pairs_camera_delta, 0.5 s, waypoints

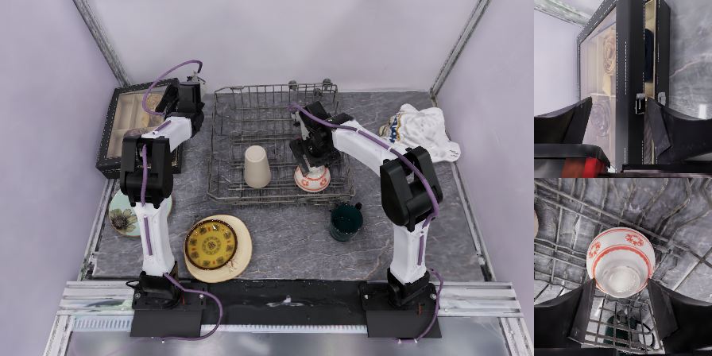R 146 -33 1025, -11 21 97, 91 -37 18, 72. L -322 -216 1106, -51 -38 77, 71 31 63, 77. Camera 950, -4 -50 -87

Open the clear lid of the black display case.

R: position x=+0 y=-24 z=-60 rotation rx=-0.5 ry=+0.2 rz=+0.0 grip=+1 | L: position x=-45 y=-49 z=-85 rotation rx=+0.8 ry=-26.5 rz=+2.3 grip=-1
